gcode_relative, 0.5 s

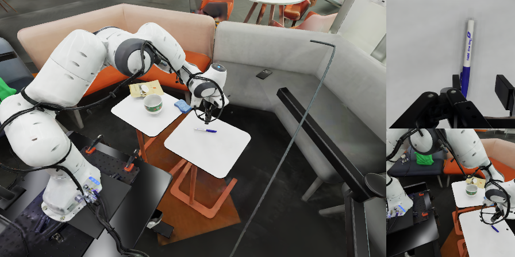R 594 -305 99, -4 10 -99, 95 31 -1, 44. Camera -149 -540 939, 59 26 -76, 40 -92 0

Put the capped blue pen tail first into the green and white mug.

G91 G1 X-4.8 Y-21.7 Z-52.2 A1.6 B0.6 C-1.2 S44.7
